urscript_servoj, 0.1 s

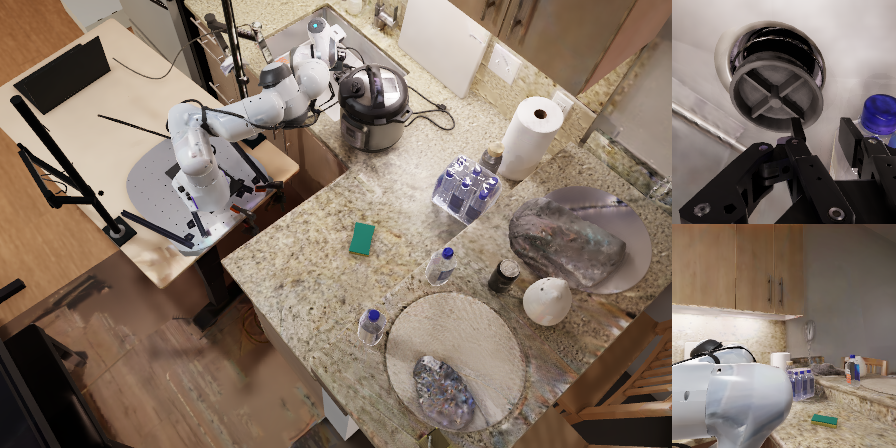R joints 61 80 55 -73 -82 141 11, 803 127 58, 40 9 -91, -54 83 -15, 33. Camera -447 -997 1784, 35 31 -89, 67 -74 0
servoj([1.0579, 1.3999, 0.9627, -1.2751, -1.4274, 2.4577, 0.1835])
rq_move(158)

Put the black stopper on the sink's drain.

servoj([0.9458, 1.2442, 1.0083, -1.4865, -1.3988, 2.4052, 0.2404])
rq_move(43)
